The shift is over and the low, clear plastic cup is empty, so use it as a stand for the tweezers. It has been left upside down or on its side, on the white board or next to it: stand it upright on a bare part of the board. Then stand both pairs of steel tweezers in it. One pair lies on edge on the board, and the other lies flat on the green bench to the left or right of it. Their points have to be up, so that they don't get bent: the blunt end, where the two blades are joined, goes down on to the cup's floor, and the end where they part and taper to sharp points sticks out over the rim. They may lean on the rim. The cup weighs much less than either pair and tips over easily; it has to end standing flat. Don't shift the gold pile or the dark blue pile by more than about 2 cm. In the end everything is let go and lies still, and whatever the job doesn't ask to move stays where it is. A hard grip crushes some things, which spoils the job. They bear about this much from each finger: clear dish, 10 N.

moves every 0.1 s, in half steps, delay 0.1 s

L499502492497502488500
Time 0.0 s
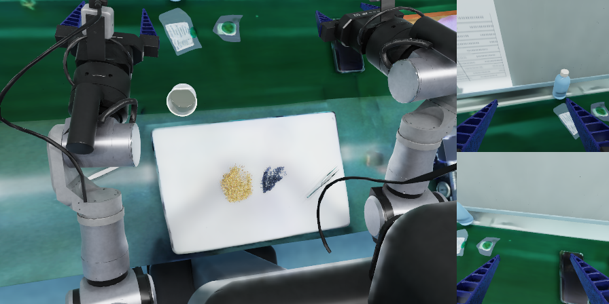C576 R590668354480560578597498526104e612656246 L478666342504526597600500496104e481662211

L499504484494504473500
L492508467486506449500e427482479
L493510455479510428500e408474471
L492516449472510424492
L494524449466506419492
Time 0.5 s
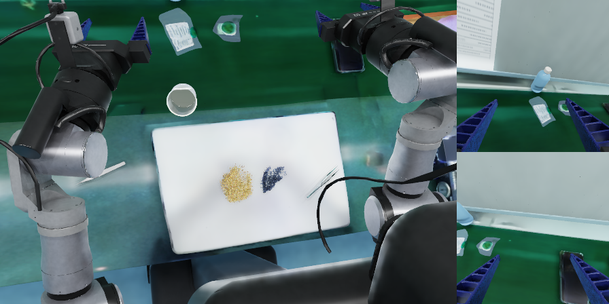C576 R590668354480560578597498526104e612656246 L479667335524531592589456492102e469659208

L498528452458502423495
L504532452449500426500
L513532457443498434500
L519538461438496441500
L531542466431492453500
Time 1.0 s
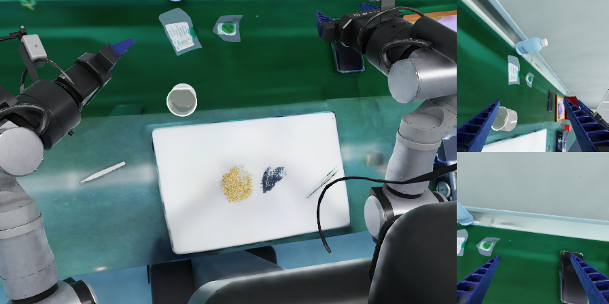C576 R590668354480560578597498526104e612656246 L482675322550544575541412524096e461655210

L536548471427488460500
L548550477426486474500
L552556480421484484500
L559554488422482498500
L561560492423480510500
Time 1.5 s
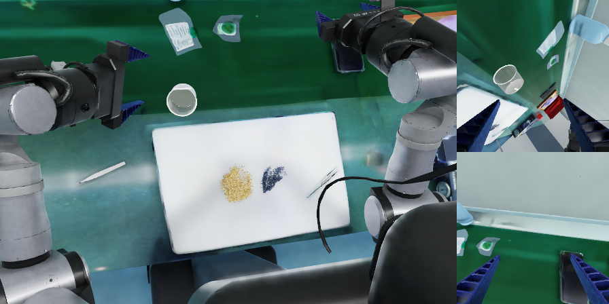C576 R590668354480560578597498526104e612656246 L493689315556571542510444582096e458650223

L564554499430482519500
L562554501434484523500
L546538503454490519500
L530524502471494514500
L510514499483494509500
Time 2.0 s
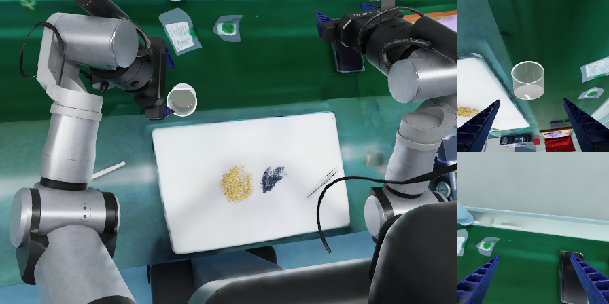C576 R590668354480560578597498526104e612656246 L507701315539592505500495600096e468643247

L506504498e497488510
Le490494501
hold
hold
hold
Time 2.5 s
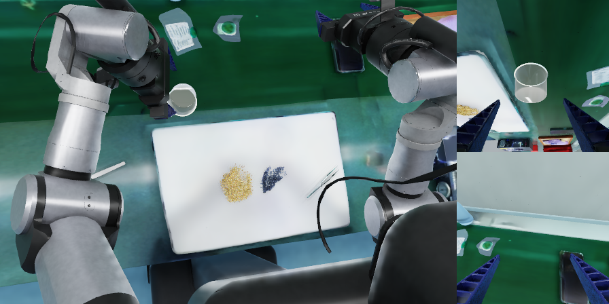C576 R590668354480560578597498526104e612656246 L507702314537593501498500600096e469641250

hold
hold
L506508500
L510518499
L520536497
L524552498
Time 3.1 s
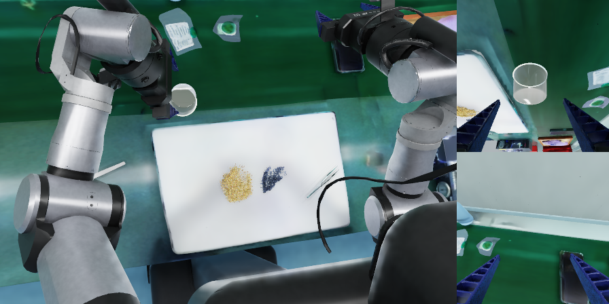C576 R590668354480560578597498526104e612656246 L509705315537593501498500600096e470642250

L526554496500502500487
L522550496500502500487
L514534497500500500493
L506520496
L502508498
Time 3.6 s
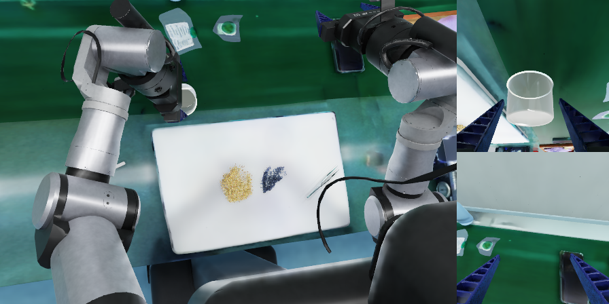C576 R590668354480560578597498526104e612656246 L514715315537593501498499600084e474644250

L502504498
hold
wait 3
L500500500500500500495
L500500500500500500495
L500500500500500500495
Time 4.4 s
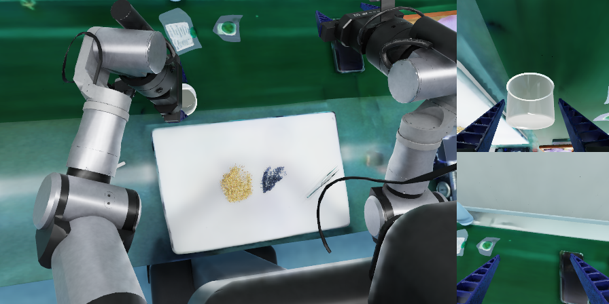C576 R590668354480560578597498526104e612656246 L515716314537593501498499600081e475644250

L500500500500500500495
L500500500500500500495
L500500500500500500495
L500500500500500500495
L500500500500500500495
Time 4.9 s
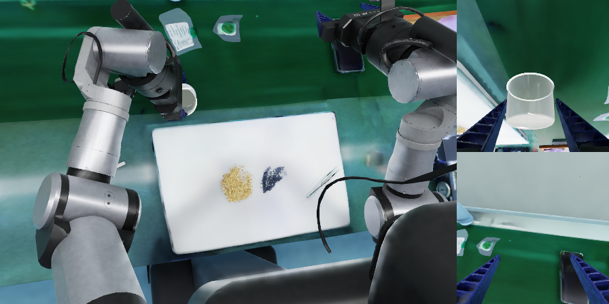C576 R590668354480560578597498526104e612656246 L515716314537593501498499600073e475644250

L500500500500500500495
L500500500500500500495
hold
hold
hold
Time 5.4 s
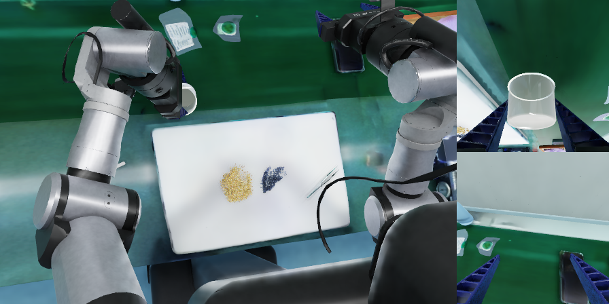C576 R590668354480560578597498526104e612656246 L515716314537593501498499600066e474644250

hold
L500488500
L500476500
L500454498504504500500
L500440496510508499500
L501448488526522500500
L502464478540532503500
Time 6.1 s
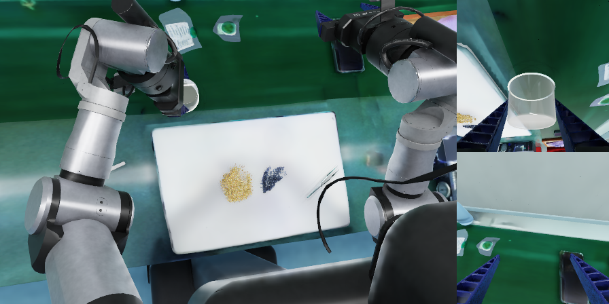C576 R590668354480560578597498526104e612656246 L515707314537593505504493600066e472645248

L504484476534528503500
L505492480526520502500
L501496490514510501500
L500498494
hold
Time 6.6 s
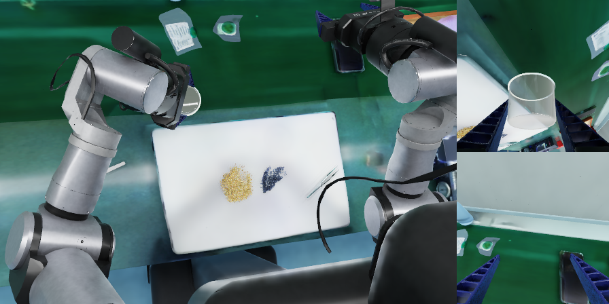C576 R590668354480560578597498526104e612656246 L515703310538591518521472594066e465649236

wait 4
L500500496510508503500
L501498490518514503500
L504498476535528509500
L504494470553540514500
L509496459559544520500
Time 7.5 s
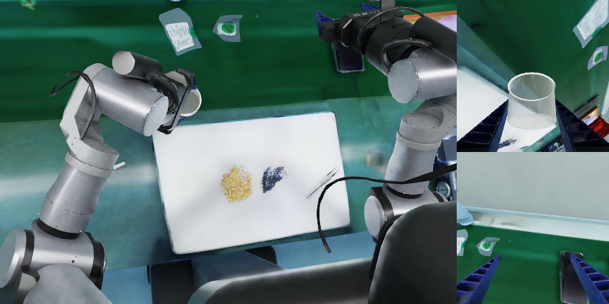C576 R590668354480560578597498526104e612656246 L515702308537587532537455581066e462651228

L509496459560544525500
L511496455560544527500
L509498455560542531500
L512502453558538534500
L511502455559536537500e510492390
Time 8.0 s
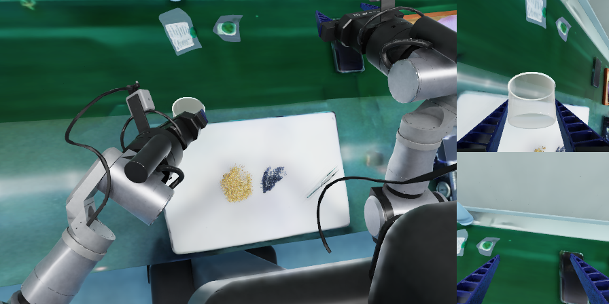C576 R590668354480560578597498526104e612656246 L516700299535569563575439525066e455651202

L512506453557532540500e530492388
L508510452557526542500
L510512453557524544500
L506520452555520546500
L503528460543512539500
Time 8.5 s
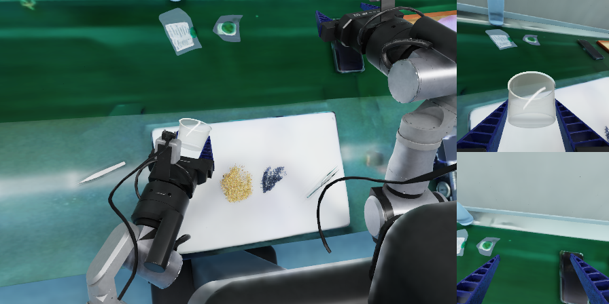C576 R590668354480560578597498526104e612656246 L519699290534539586593475474066e465649176

L496540468532506532500
L495538482519502519500
L495540490506498506500
L496524498
L498516498
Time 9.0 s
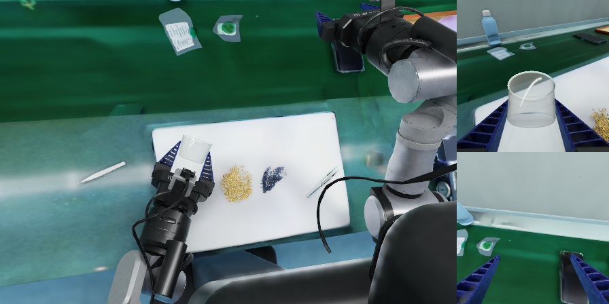C576 R590668354480560578597498526104e612656246 L520706285532526591594500467066e485650166

L498506500498500502529
L498504500498500500529
L500500500500500500518
hold
hold
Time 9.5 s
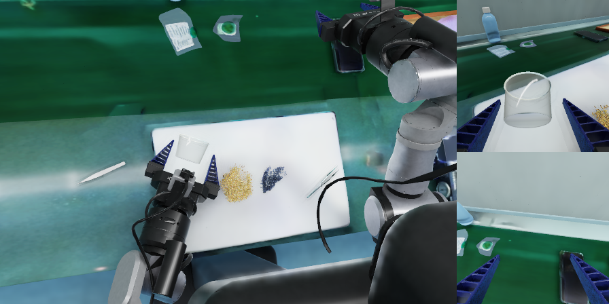C576 R590668354480560578597498526104e612656246 L519707284531526591595500467095e484650166

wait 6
L500502500490500503500
L500502500481500507500
L506490506471502510500
L506492502473502508500
L510484505469504510500
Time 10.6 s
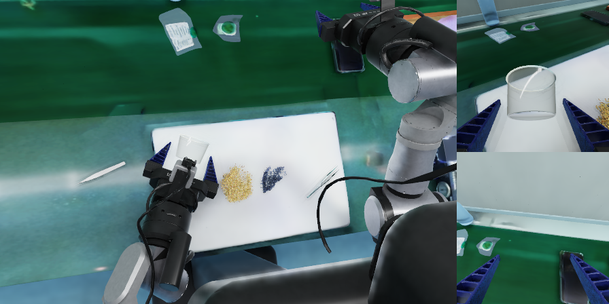C576 R590668354480560578597498526104e612656246 L518710284528543586595501468095e473650171

L508496499473502508500
L512486507465504513500
L506500496440500520500
L508484505434504523500
L510486501428504525500e546542684
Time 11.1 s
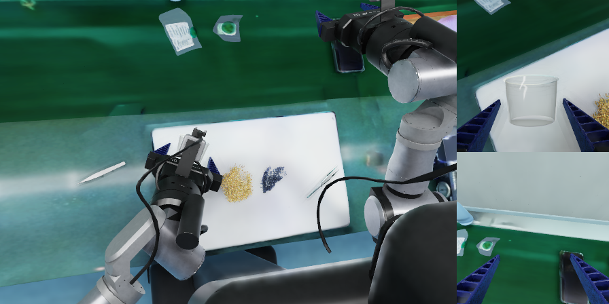C576 R590668354480560578597498526104e612656246 L518711283520576562595500469095e461652193

L504486504426504527500e570526694
L502488504426504527500e578498694
L499488512432502525495
L495494508434500525495
L485496507438500527495e534394663
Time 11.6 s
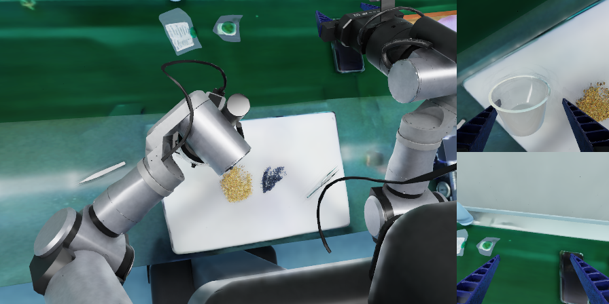C576 R590668354480560578597498526104e612656246 L520710280503600501594497466092e475652237

L483496509442500528495
L489498507458498521495
L492498503473498514500
L492500499485498507500
L496498502e507486511
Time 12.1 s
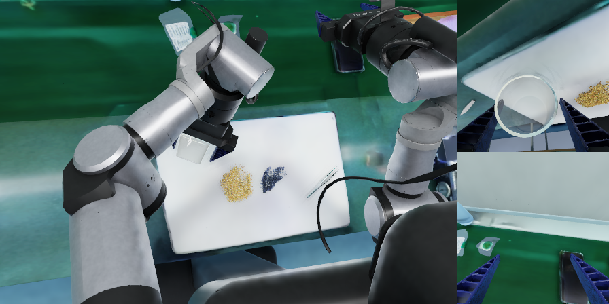C576 R590668354480560578597498526104e612656246 L518710281488592463594499467086e487635262

Le498490506
L498498504
L498500500
hold
L500500500500500500495
L500500500500500500495
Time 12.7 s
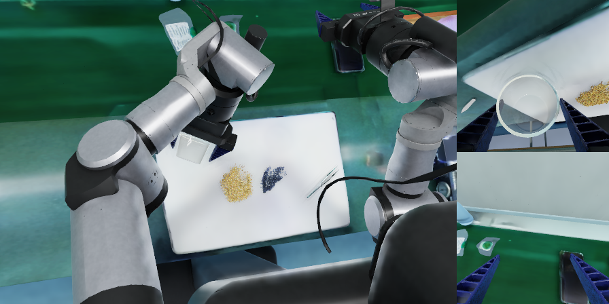C576 R590668354480560578597498526104e612656246 L518709281487591461594500467085e488633263

L500500500500500500495
L500500500500500500495
L500500500500500500495
L500500500500500500495
L500500500500500500495
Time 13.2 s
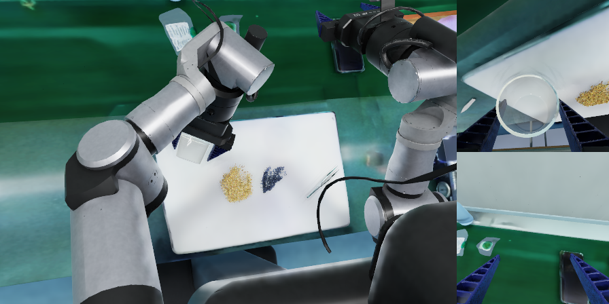C576 R590668354480560578597498526104e612656246 L518709281487591461594499467076e488633263

L500500500500500500495
L500500500500500500495
L500500500500500500495
L500500500500500500495
hold
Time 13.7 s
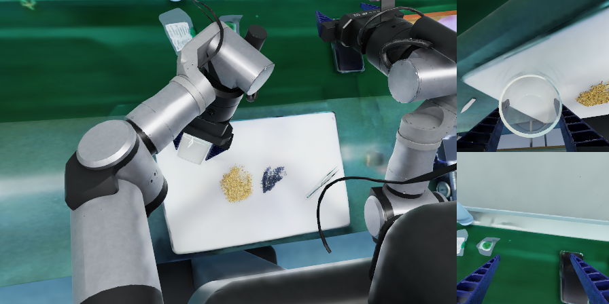C576 R590668354480560578597498526104e612656246 L518709281487591461594499467068e488633263

hold
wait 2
L500486500
L500474500
L510462505513504491500
L514458507523506484500
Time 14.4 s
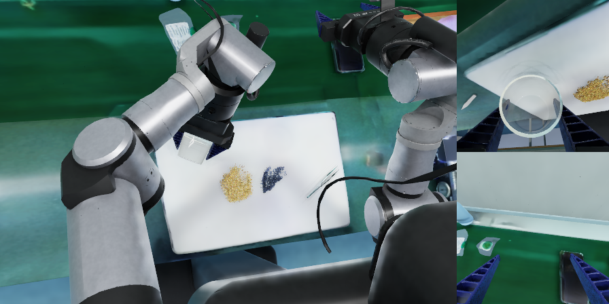C576 R590668354480560578597498526104e612656246 L518706281488592463595499467067e485632263

L518472501523508482500e428484493
L518488501523508482500e438478495
L506496500515506491500
L502498496
hold
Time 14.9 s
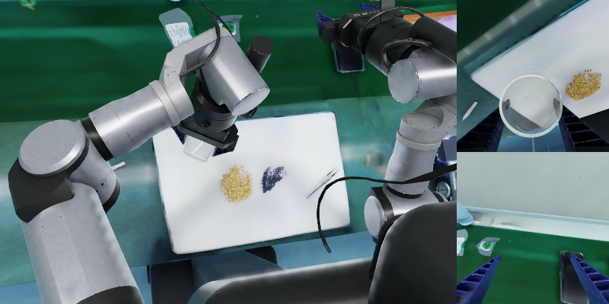C576 R590668354480560578597498526104e612656246 L521701282498598479593494463067e472629262

hold
hold
L506500500506502494500
L512500503515504489500
L522498506534508478500
L531498508548512470500e415496454
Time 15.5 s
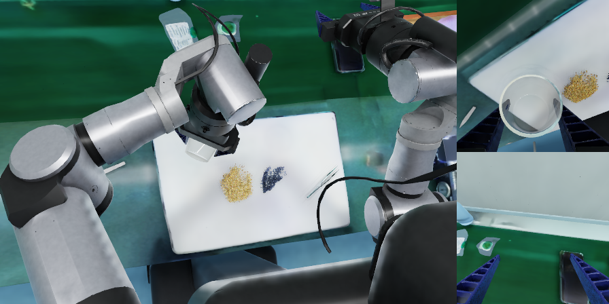C576 R590668354480560578597498526104e612656246 L523701283504599488591492460067e468630258

L536498503555514464500e411504435
L536500503559516464500
L538506495559514464500
L540508495559514466500
L537516491556512470500
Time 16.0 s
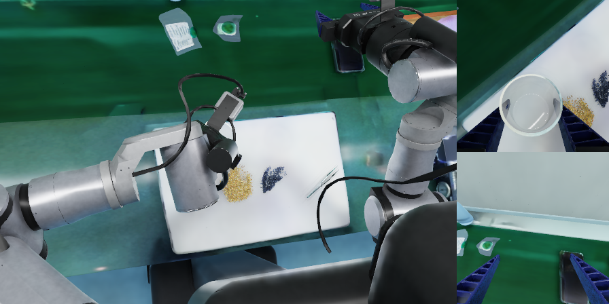C576 R590668354480560578597498526104e612656246 L532701288535585539583491445067e449635239

L535520493558510470500
L525532488546506477500
L515544489533502484500
L504538496519500491500
L494536496504498496500
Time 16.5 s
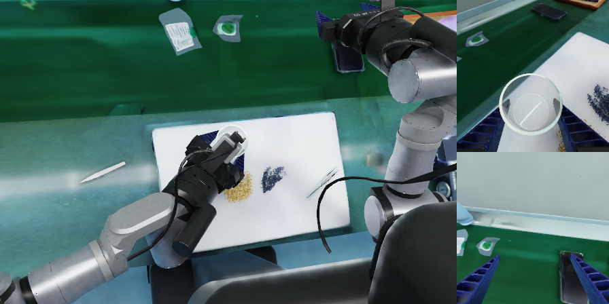C576 R590668354480560578597498526104e612656246 L540705288555551566577500436067e448646210

L494520504
L496512502
L498504502502500500529
L500502502500500500529
L498502502500500500517
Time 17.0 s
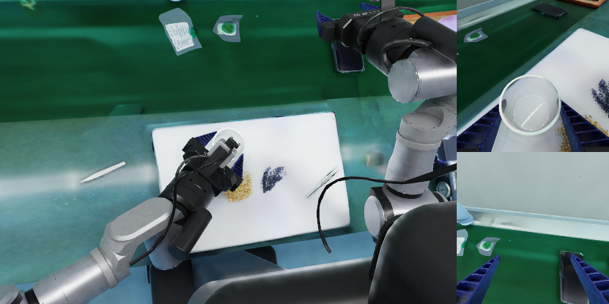C576 R590668354480560578597498526104e612656246 L540709288555549567577500437085e451648206

Le504504494
L498502500
L500502500
hold
hold
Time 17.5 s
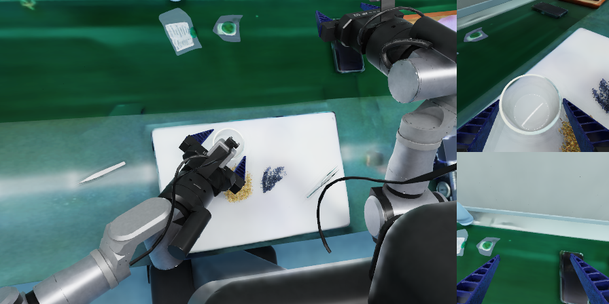C576 R590668354480560578597498526104e612656246 L540709288555549567577500437094e451649205

hold
hold
hold
hold
R505504482492504503500 L496488496
R513510465483508507500 L492474493
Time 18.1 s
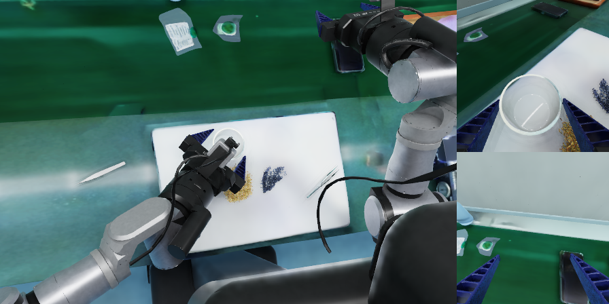C576 R590668353480561577597499526104e612656246 L540709288555549567577500437094e450648206

R523516432471516514460e532494500 L483452487498500504500
R531526404458524519460e542492501 L473436480496500506500
R540532389453528515460 L448442476491506517460
R537534382451532514460 L422462472484510529460
R533538382453536513472 L399482476477514540460
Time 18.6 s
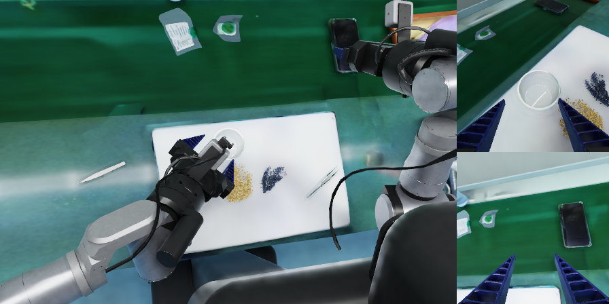C576 R597675331484581556598518503051e619654246 L529699283550559563576503436071e440636210

R535544380455538507488 L387496476473518544469
R532554372456538505500e619446467 L379504479471520546481
R529556376460538503500 L377510479469520544493e479406541
R523556379464540501500 L379516481469520542500e490430529
R517558379464540499500e543480455 L375522485469518542500
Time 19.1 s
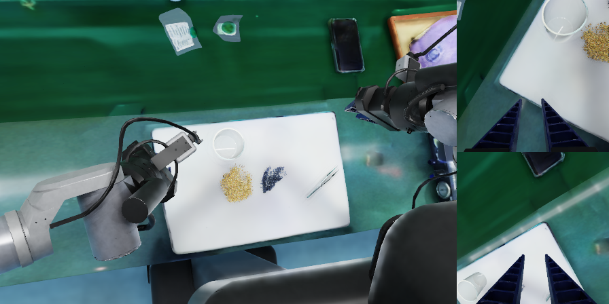C576 R604687300491596525589519459032e644645239 L500701274530589534561509421031e429610224

R513562381468540496500e532488450 L377526483467520540500
R511564382472542494500 L377530483465518538500
R505564404478532496500 L403538487472514528500
R501564426484524497500e511496459 L430544491480510521500
R501548460490514497500e521484486 L461538491489504511500
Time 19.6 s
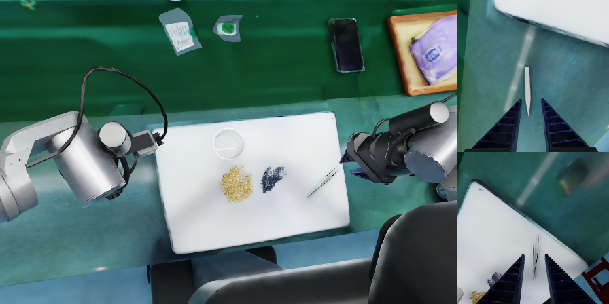C576 R607703273499600503569503428032e649645226 L472709269503600504545502410031e430604231

R503534480494504498500 L484528497496502504500
R500516496 L496514500
R500506498e508492503 L498506498
Re508492505 L498500500
hold
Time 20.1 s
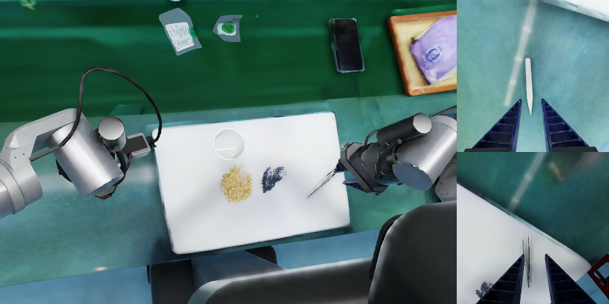C576 R607709269500600500566500425032e651643224 L468714269500600500543500410031e431607233

hold
hold
R490502497
R478502496
R472502496e504492524
R470502498502502500500e510486529
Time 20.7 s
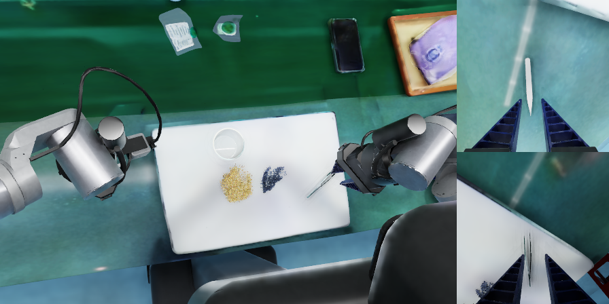C576 R604709268500600500565500424032e651643225 L468714269500600500543500410031e431607233

R486502499
R494500500
hold
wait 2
R500506500
R498512498
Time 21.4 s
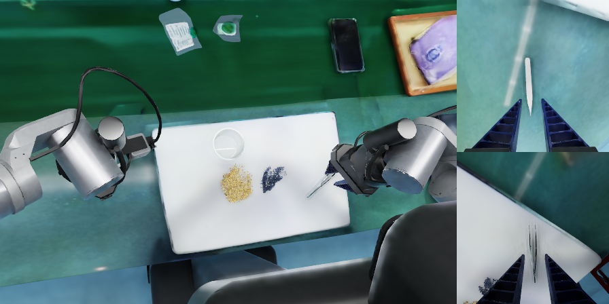C576 R601710268500600500565500424032e652641229 L468714269500600500543500410031e431607233

R498512496e513484513
R498512496e517480517
R502514500
R500512498
R500508498
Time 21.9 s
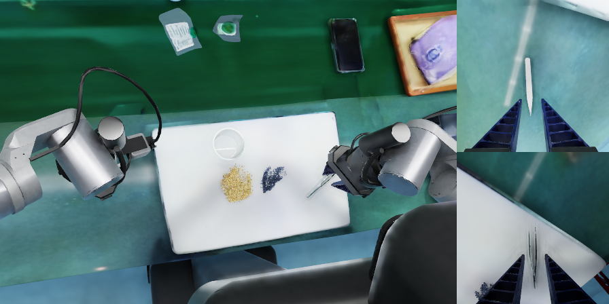C576 R601713268500600501565500424032e654639230 L468714269500600500543500410031e431607233

R498508498e509488513
R498508498e509484515
R502506500
R500504500
R500500500
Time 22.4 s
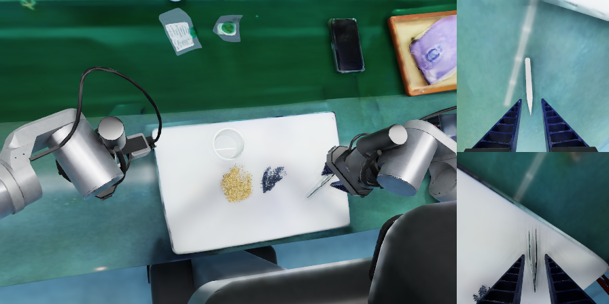C576 R601714268500600501565501424031e655637232 L468714269500600500543500410031e431607233

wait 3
R502498502
R504496504
R504498506
R502504504
Re505492508
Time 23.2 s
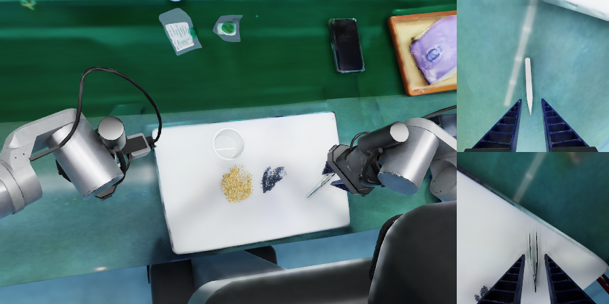C576 R601714268500600500565500424031e655637232 L468714269500600500543500410031e431607233

Re505492508
hold
hold
hold
R500500500500502500475
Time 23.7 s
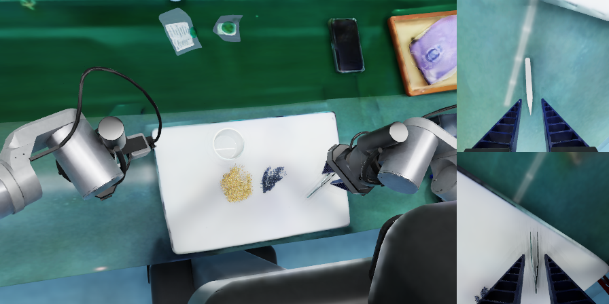C576 R601714269500600501565500424031e656636233 L468714269500600500543500410031e431607233

R500500500500502500475
R502500498498500500487
R500500500
hold
hold
